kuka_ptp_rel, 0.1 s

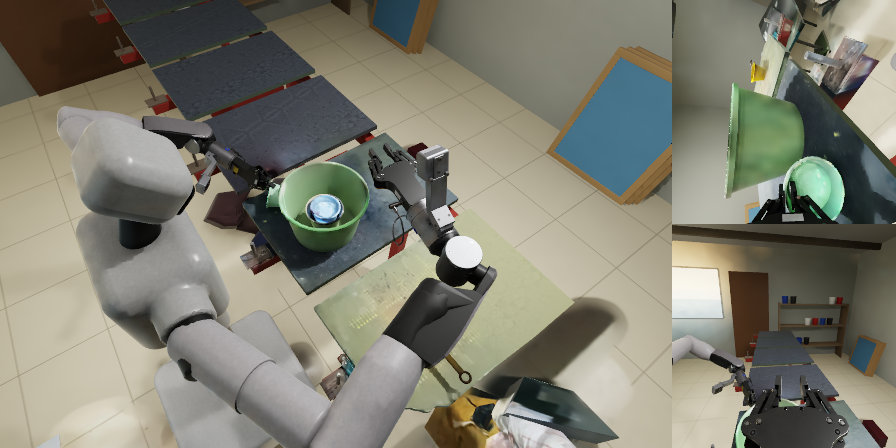R joints 118 66 -108 -86 104 6 62, 450 -129 462, 14 99 7, 99 -14 0, 24. L joints -108 100 138 -107 28 -43 9, 354 239 78, 48 -80 -36, -31 22 -92, 6. Camera 64 -540 992, 33 49 -81, 83 -56 1

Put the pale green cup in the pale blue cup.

R: GRIP(23.9)
L: GRIP(0.0)
